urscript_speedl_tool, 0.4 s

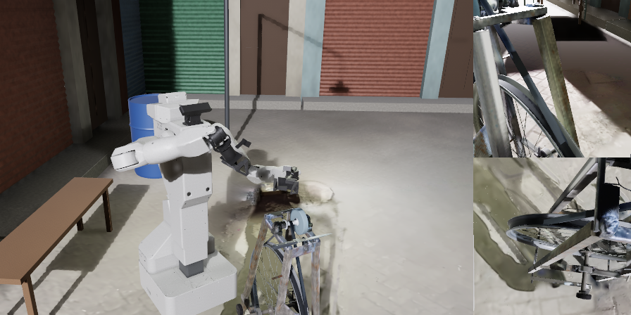R 18 677 1690, 49 83 27, 48 0 -88, 90. L 240 906 1975, -38 6 -92, -92 1 38, 89. Base. Head 0 41. Camera 1840, 0 34 94, 100 0 0

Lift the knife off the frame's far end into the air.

speedl(in_tool([0.000, 0.000, 0.000, 0.00, 0.00, 0.00]), a=5) # right
rq_move(0) # right
speedl(in_tool([0.014, -0.008, -0.003, -0.03, 0.02, 0.00]), a=5) # left
rq_move(0) # left
set_base([0.002, 0.002, 0.000])
set_head([0.00, 0.00])
